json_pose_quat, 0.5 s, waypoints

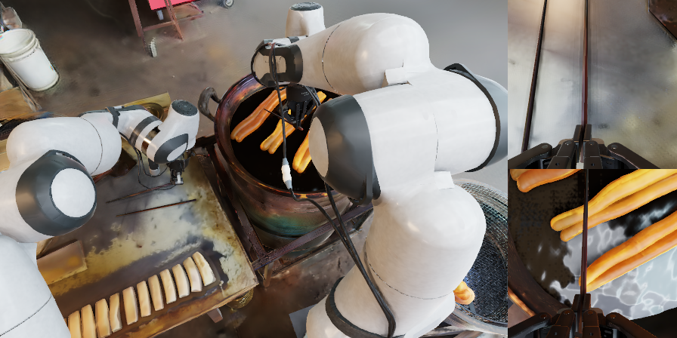R 550 -352 236, -11 -2 -99, 15 -99 0, 7. L 600 64 33, 2 30 -96, 100 -3 1, 7. Camera -7 -26 965, 51 -17 -84, -32 -95 0
{"right": {"position": [0.550, -0.352, 0.236], "rotation": [0.004, 0.996, 0.075, -0.057], "gripper": 0.007}, "left": {"position": [0.600, 0.064, 0.033], "rotation": [0.101, -0.709, -0.689, -0.111], "gripper": 0.007}}

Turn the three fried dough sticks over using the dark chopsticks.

{"right": {"position": [0.549, -0.352, 0.236], "rotation": [0.005, 0.996, 0.076, -0.056], "gripper": 0.000}, "left": {"position": [0.598, 0.076, 0.019], "rotation": [0.119, -0.705, -0.689, -0.119], "gripper": 0.000}}
